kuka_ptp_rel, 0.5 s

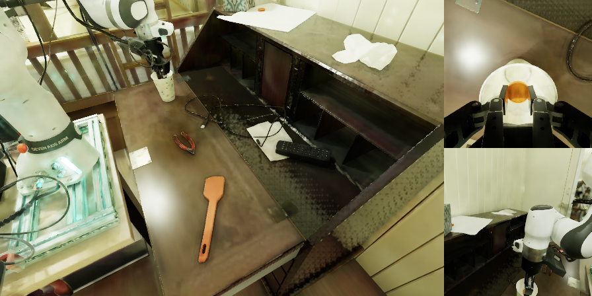R joints 1 6 31 -149 -10 155 22, 368 247 98, 1 0 -100, 35 -94 0, 30. Camera 230 -622 534, 28 64 -72, 89 -46 -7

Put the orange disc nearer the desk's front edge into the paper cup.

PTP_REL {A1 0.81, A2 0.08, A3 -0.83, A4 0.04, A5 0.05, A6 0.09, A7 -0.06}
GRIP(0.0)
